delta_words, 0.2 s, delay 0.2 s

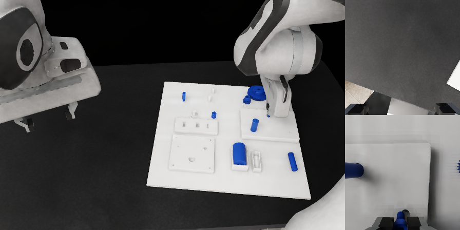R 268 662 678, 1 99 -17, 4 17 98, 11. L -225 454 438, 1 100 0, 91 -1 41, 58. Camera 710, 0 71 70, 100 0 0

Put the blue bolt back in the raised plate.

R left 1 down 6 away 7 tipaway 0 close 11 L right 0 close 1
